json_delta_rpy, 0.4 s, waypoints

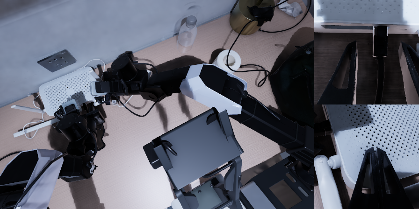R 495 132 48, 46 77 -44, 89 -41 21, 0. L 451 194 24, 73 -7 -68, -8 -100 3, 34. Camera 242 25 735, 15 -8 -99, -48 -88 0

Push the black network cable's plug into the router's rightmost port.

{"right": {"position": {"x": -10.8, "y": -11.3, "z": 18.4}, "rotation": {"roll": -2.0, "pitch": 2.9, "yaw": 1.1}}, "left": {"position": {"x": -12.3, "y": 1.4, "z": 34.9}, "rotation": {"roll": -0.1, "pitch": -0.9, "yaw": -0.6}}}
